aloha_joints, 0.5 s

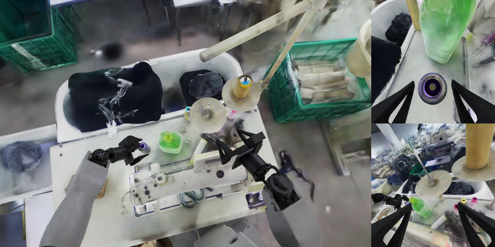R joints 42 9 -7 142 -15 -32 3, 364 -237 337, 93 2 -36, -10 -95 -31, 89. L joints 50 34 -88 -64 29 -8 49, 553 39 74, -13 -73 -67, -98 17 0, 72. Camera 329 -40 1041, 21 -14 -97, -55 -83 0
[0.873, 0.591, -1.544, -1.125, 0.513, -0.143, 0.851, 0.80, 0.736, 0.161, -0.124, 2.471, -0.258, -0.558, 0.059, 0.99]

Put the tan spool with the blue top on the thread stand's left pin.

[0.904, 0.663, -1.529, -1.246, 0.527, -0.079, 0.865, 0.82, 0.741, 0.162, -0.118, 2.468, -0.255, -0.550, 0.059, 0.99]
